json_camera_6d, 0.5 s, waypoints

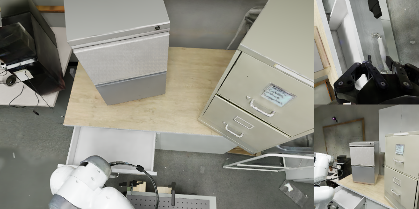R -318 443 1270, 32 -40 86, -30 82 49, 44. Camera 1299, -1 -37 -93
{"arm": {"position": [-0.318, 0.443, 1.270], "rotation": [0.897, 0.416, -0.146, -0.300, 0.818, 0.490], "gripper": 0.044}}

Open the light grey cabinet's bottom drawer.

{"arm": {"position": [-0.301, 0.370, 1.157], "rotation": [0.944, 0.304, -0.131, -0.257, 0.922, 0.289], "gripper": 0.088}}
